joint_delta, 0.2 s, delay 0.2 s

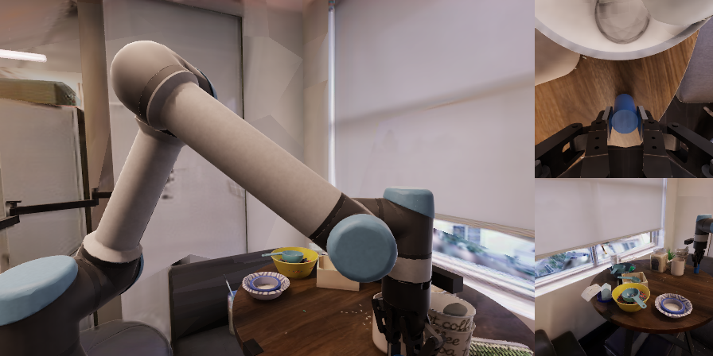R joints -217 -62 99 -126 -90 -32, 567 -263 64, -1 0 -100, -9 -100 0, 27. Camera 163 -551 414, 44 89 -6, 90 -44 -1

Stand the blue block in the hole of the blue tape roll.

R535423507569500535473
